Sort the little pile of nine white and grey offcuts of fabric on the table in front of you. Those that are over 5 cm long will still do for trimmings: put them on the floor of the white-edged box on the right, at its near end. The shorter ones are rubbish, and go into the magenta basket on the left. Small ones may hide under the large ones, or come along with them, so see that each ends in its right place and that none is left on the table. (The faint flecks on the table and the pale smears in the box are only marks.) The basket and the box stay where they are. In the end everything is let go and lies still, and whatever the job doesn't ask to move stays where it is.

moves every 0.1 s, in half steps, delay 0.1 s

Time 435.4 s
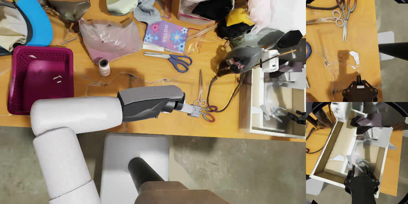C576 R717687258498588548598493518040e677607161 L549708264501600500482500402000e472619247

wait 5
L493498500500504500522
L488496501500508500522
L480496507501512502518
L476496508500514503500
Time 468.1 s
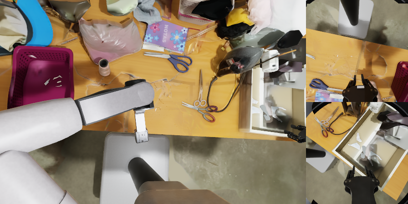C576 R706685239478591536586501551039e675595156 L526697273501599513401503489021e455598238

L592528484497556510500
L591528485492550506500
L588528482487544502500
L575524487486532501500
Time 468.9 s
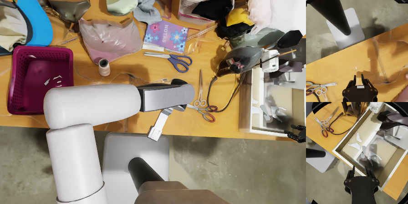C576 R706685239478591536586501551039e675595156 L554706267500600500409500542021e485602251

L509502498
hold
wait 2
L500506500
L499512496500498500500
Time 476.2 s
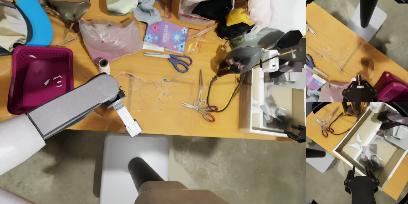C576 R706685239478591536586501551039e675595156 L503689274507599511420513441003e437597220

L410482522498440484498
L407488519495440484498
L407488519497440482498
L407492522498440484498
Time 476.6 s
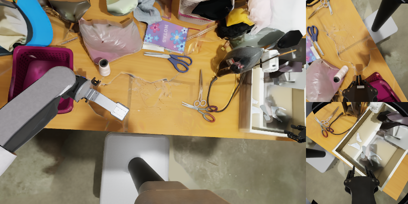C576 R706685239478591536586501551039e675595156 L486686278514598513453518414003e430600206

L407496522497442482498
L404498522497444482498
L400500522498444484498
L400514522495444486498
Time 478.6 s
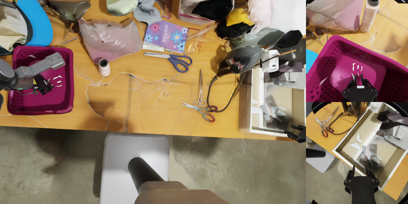C576 R706685239478591536586501551039e675595156 L441714288523597513551500414016e430609208

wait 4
L500486500
L500470500
L498440501503494498500
L500418503505490496500
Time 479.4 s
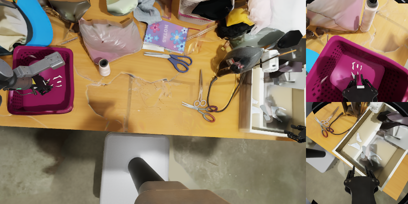C576 R706685239478591536586501551039e675595156 L441710287522597512551499414016e429609205

L490402497512474489500
L484396489517462482500
L469410475517460482500
L466422471516462485500
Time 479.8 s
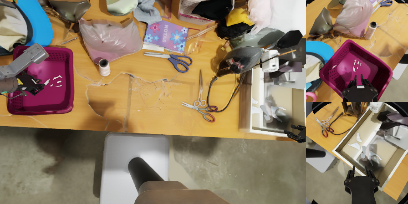C576 R706685239478591536586501551039e675595156 L438693284526594523567500426016e425608191

L465442469514470489500
L467456469514478492500
L475472476509486496500
L480480483505490496500e503498468
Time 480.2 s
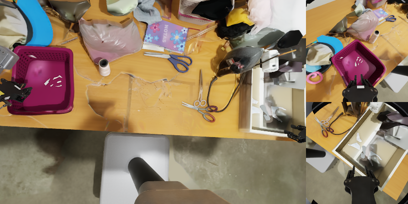C576 R706685239478591536586501551039e675595156 L432683278527589536580500440016e424611175

L491488492e500492487
L495500494
hold
hold
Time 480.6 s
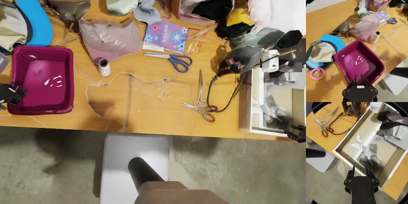C576 R706685239478591536586501551039e675595156 L430681277527589538582500443016e425611171

hold
hold
hold
hold
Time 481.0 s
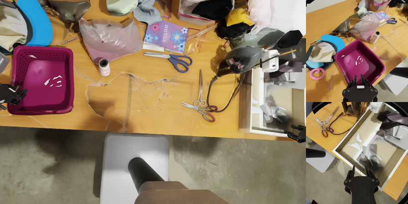C576 R706685239478591536586501551039e675595156 L430681277527588538582500443016e425611171

hold
hold
hold
hold
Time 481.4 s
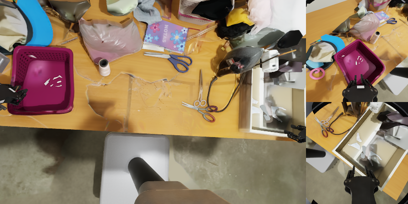C576 R706685239478591536586501551039e675595156 L430681277527588538582500443016e425611171

hold
hold
hold
hold
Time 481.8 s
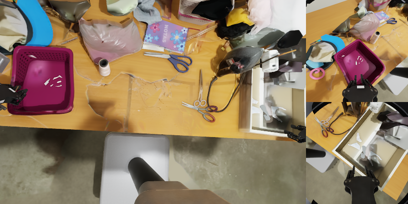C576 R706685239478591536586501551039e675595156 L430681277527588538582500443016e425611171

done
